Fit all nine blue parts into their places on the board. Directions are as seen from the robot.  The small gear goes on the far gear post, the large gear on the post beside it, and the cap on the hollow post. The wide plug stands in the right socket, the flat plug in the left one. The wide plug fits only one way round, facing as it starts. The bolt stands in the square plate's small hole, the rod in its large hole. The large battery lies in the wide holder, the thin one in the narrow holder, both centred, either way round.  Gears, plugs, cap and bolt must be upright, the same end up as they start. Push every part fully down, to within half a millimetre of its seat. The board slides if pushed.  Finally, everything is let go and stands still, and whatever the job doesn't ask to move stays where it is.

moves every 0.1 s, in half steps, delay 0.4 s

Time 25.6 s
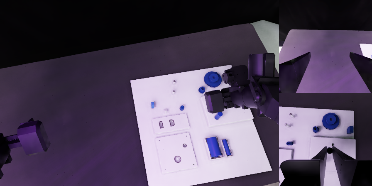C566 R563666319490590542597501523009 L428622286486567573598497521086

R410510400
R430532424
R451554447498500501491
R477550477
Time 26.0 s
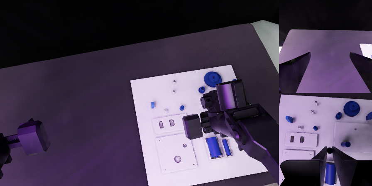C566 R545666299490591541598501522009 L428622286486567573598497521086

R490538491
R500526500
R498518499
R500508500
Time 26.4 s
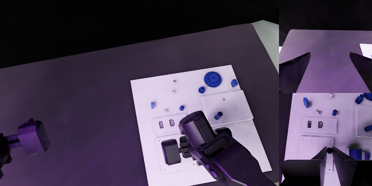C566 R534674287490591541598501522009 L428622286486567573598497521086

R501502498
hold
hold
hold
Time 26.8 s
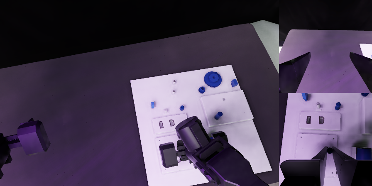C566 R534678287490591541598501522009 L428622286486567573598497521086

hold
R498504499
R498506499
R499506498
R501506498
R500506500
R500506500
R500506500
